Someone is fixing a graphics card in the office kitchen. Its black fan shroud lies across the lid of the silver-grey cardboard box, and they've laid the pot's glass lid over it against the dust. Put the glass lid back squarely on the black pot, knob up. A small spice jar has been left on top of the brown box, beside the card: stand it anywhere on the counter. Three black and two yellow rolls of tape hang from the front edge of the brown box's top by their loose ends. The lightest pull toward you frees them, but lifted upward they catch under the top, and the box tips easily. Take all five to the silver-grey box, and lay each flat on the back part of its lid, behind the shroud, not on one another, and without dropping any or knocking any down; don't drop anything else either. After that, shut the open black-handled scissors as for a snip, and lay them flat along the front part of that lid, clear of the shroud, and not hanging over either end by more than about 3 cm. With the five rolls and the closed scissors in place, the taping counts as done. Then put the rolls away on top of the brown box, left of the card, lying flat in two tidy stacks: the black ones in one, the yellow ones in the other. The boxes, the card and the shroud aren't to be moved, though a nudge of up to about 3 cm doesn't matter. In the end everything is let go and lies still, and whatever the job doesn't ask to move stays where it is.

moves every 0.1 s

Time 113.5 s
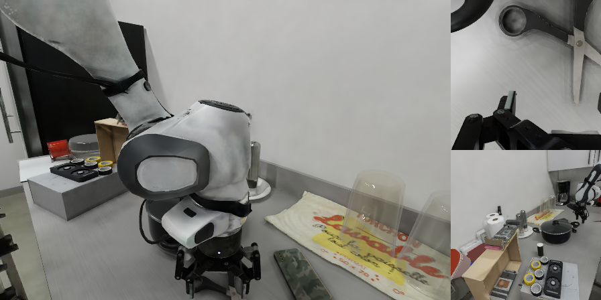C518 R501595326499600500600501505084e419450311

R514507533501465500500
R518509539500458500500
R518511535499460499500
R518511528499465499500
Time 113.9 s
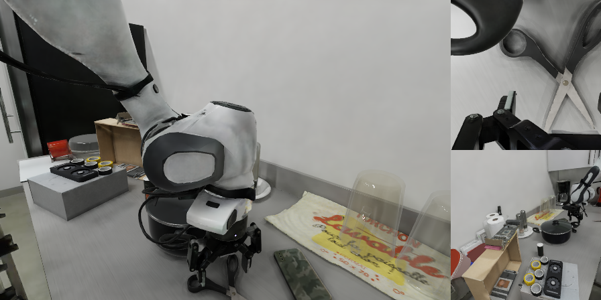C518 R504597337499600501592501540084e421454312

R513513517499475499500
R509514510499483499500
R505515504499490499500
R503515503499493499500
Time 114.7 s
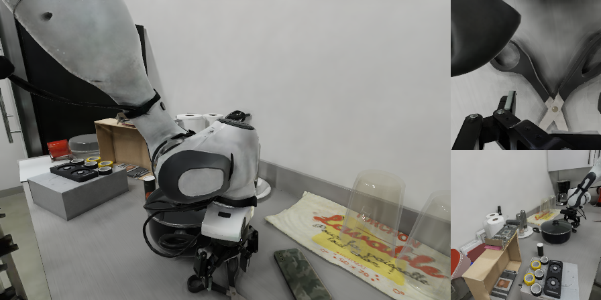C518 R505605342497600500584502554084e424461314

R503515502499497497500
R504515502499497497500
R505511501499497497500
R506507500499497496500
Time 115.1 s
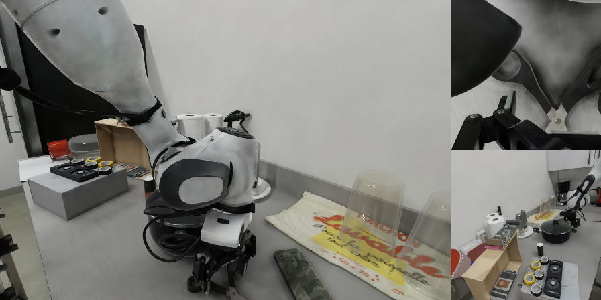C518 R504608343496600500584503554084e425464314

R507503499499497496500
R507501498499498496500
R506501498499498496500
R505501498499498497500
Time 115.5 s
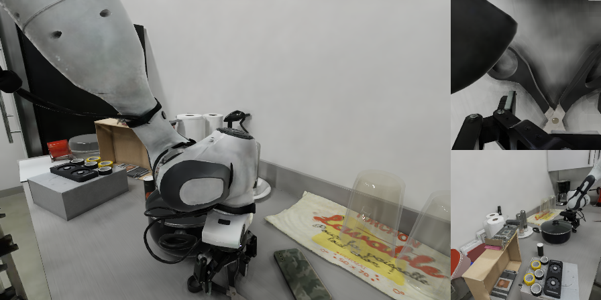C518 R505609343498600500584502555084e425464315

R503501499500498497500
R502501500
Re499499504
Re499498504
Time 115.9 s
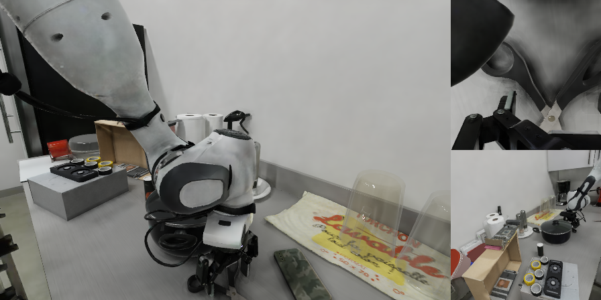C518 R506609343500600500583500556084e426465315

R498500500
R497499501
R497499502
R497499501
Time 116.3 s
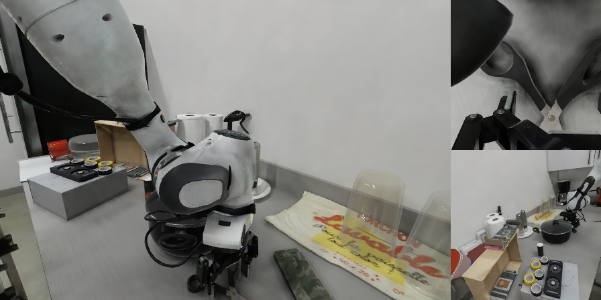C518 R507609343500600500583500556084e426465315

R497499500
R497498500
R498498500
R499497500
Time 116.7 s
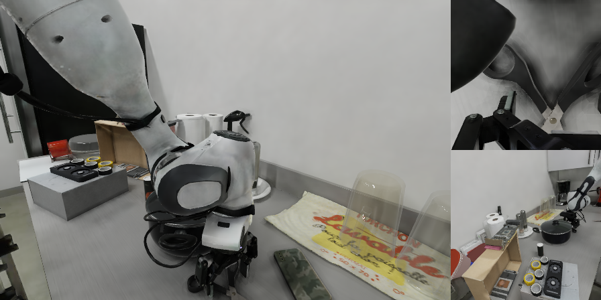C518 R506610343500600500583500556084e425465315

R499497499
R499497499
R499497499
R499498500
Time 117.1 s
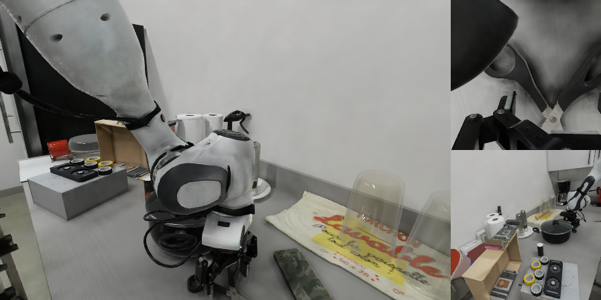C518 R506609343500600500583500556084e425465315

hold
hold
hold
hold
hold
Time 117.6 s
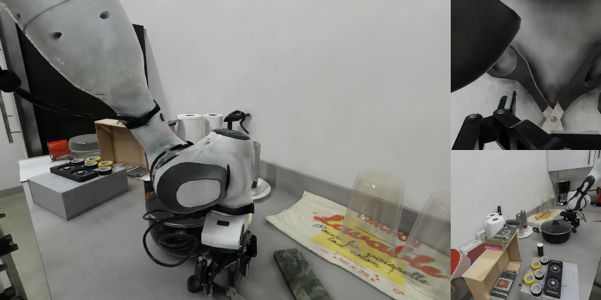C518 R506609343500600500583500556084e425464315

R501500500500500500460
R501500500500500500460
R501500500500500500460
R501500500500500500460
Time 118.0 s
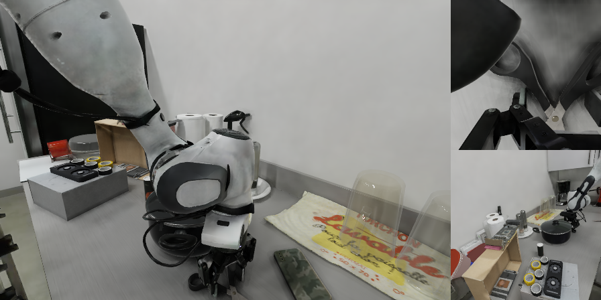C518 R506609343500600500583500556056e425464315

R501500500500500500460
R500500500500500500460
R500500500500500500460
R500501500500500500468
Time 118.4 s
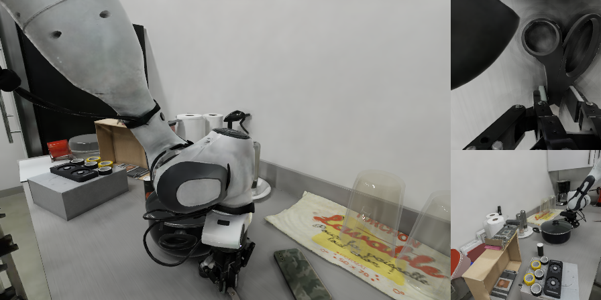C518 R506609343500600500583500556022e425464315

R500501500500500501478
R500501500500500501479
R500494499500500501479
R500486499
R505479492
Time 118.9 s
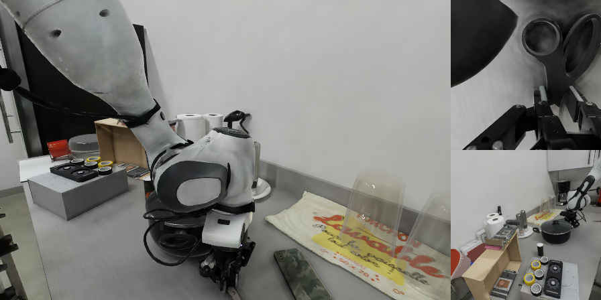C518 R506608343500600500583500556021e425464315

R509473484
R511472478
R511474475
R509480479
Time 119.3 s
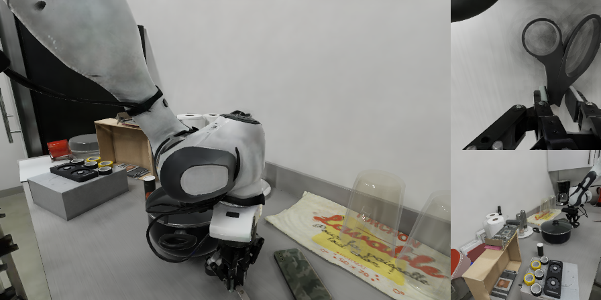C518 R510601337501600499583500556021e424460313

R507485485
R504491494
R502494499
R502496502
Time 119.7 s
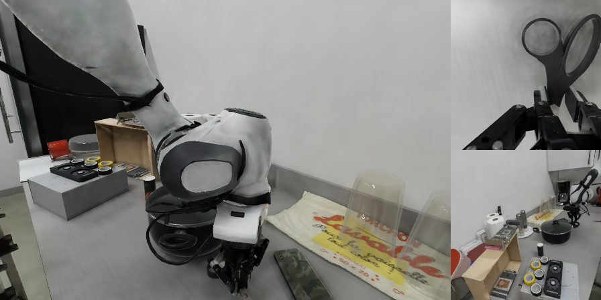C518 R511599334501600499583500556021e424459311

R502497502
R502497501
R502497501
R503497500
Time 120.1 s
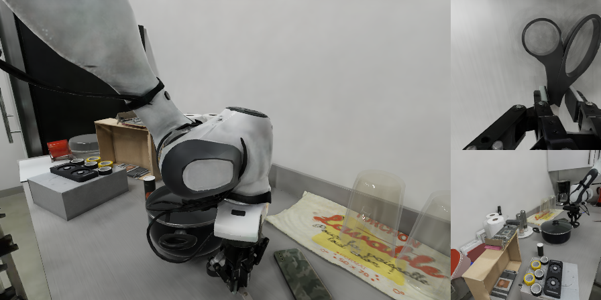C518 R511598334500600500583500556021e424459311

R502498500
hold
hold
R500502501
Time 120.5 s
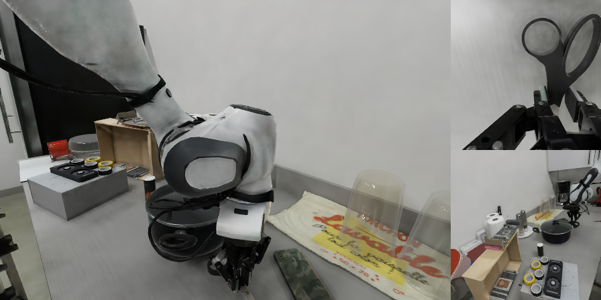C518 R512597334499600500583501556021e424459310

R500502501
R500502501
R500502500
R500502500
R500502500
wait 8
R502486499
R503473497
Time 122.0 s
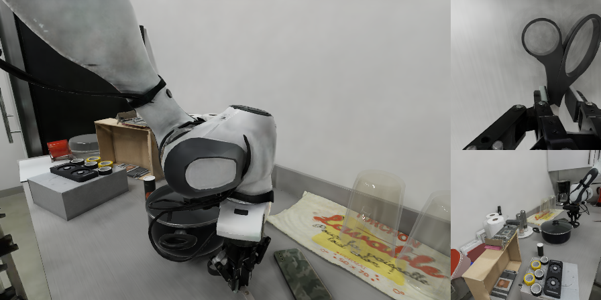C518 R512597334499600500583500556021e423458310

R503449495
R501428493
R485415499500498501490
R468411505500497501490
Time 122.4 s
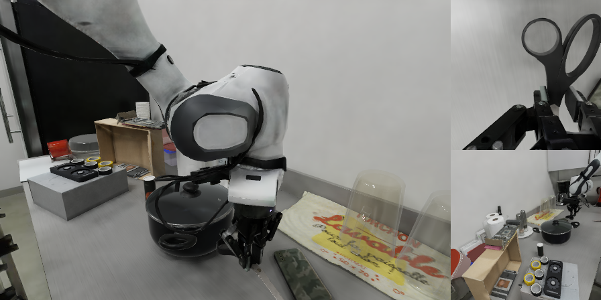C518 R516580334501600501583498556021e419450310

R440432519499494502490
R417454529499492502490
R403474536499490503490
R398484537499490502490e445445518
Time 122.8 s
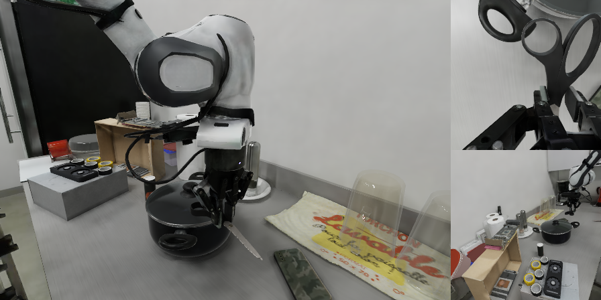C518 R499567344499600501577500564021e408434311

R401487536499490500490e444450520
R403485536499491498490
R406483534499491498490
R408482532499492497490
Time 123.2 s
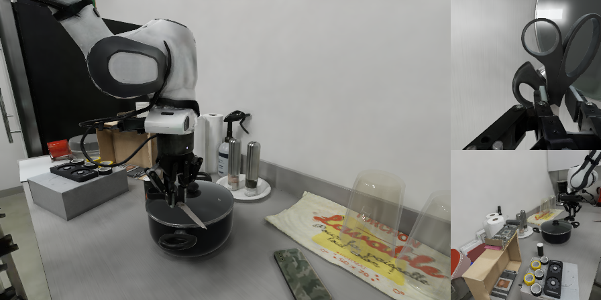C518 R474565359497600500569502573021e396424317

R409484532499492497490
R410486532500492497490
R411489532500493497490
R413490532500493497490
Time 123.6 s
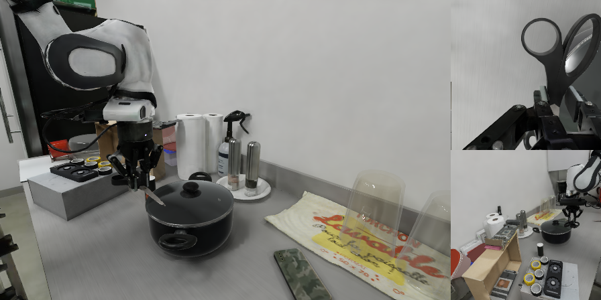C518 R448563372497600500561502579021e384417321

R414493531500493497490
R416494532500493497490
R417496532500494497490
R418497532500494496490
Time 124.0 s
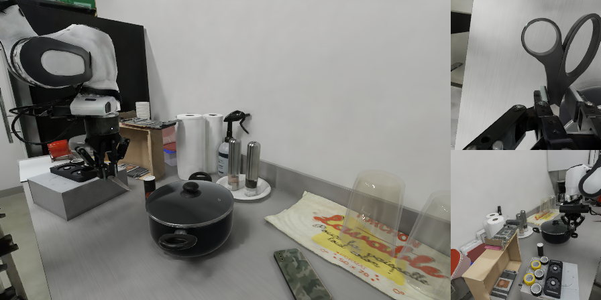C518 R426564383496600500554502584021e376414325

R420497532500494496490
R421498532500494496490
R423498532501493496490
R424499533501493496490
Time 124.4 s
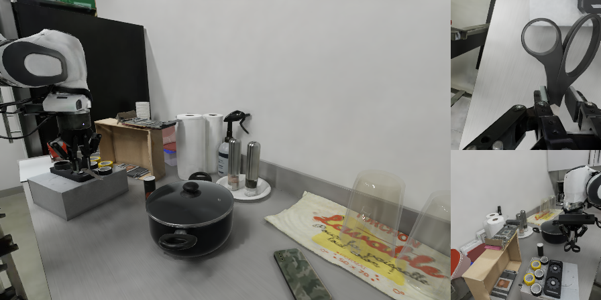C518 R401564396497600499546502588021e368412329

R425500533501493496490
R426501534501492496490
R427503536501492497490
R429506538501493498490
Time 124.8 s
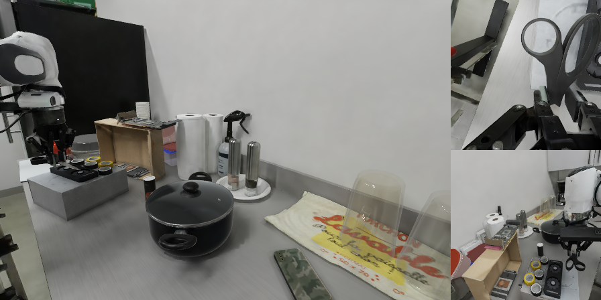C518 R374564408499600499537501593021e364413334

R440515535501494499490e506513532
R450524531501495500490e512519539
R471532520
R487538513
